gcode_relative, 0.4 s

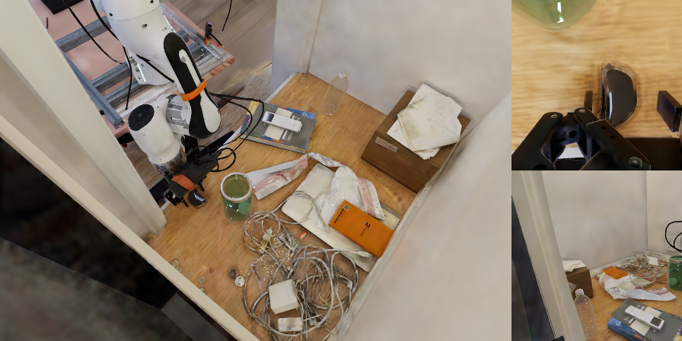R 492 -213 36, 27 5 -96, 11 -99 -2, 64. Camera 917 -361 997, -34 32 -88, 67 74 2

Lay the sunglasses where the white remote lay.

G91 G1 X0.1 Y3.7 Z-14.5 A0.0 B0.0 C0.0 S65.1
